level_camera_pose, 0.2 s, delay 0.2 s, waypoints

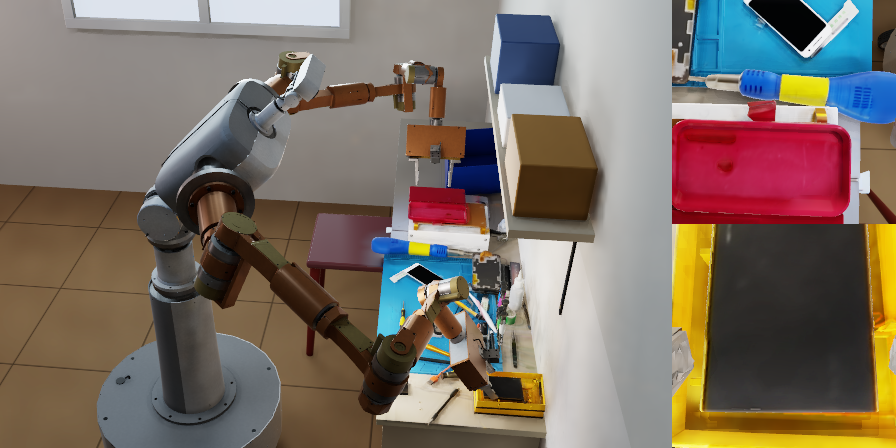R 343 1267 1234, 55 83 -5, -8 0 -100, 69. L 264 1102 1818, -4 90 -44, -100 0 8, 79. Base. Camera 1325, 0 56 83, 100 0 0
R586817559555583495492500400069 L566776704496590456400500508079 B500500500

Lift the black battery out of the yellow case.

R586818558555583495492500400070 L566776705496590456400500508078
